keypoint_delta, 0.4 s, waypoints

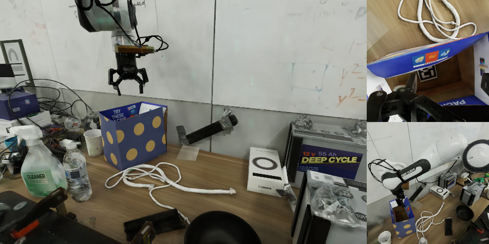R -214 166 763, 8 98 -19, -82 -4 -57, 83. Camera 468, -1 35 94, 100 2 0

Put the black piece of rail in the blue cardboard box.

R579552395471488390444482519
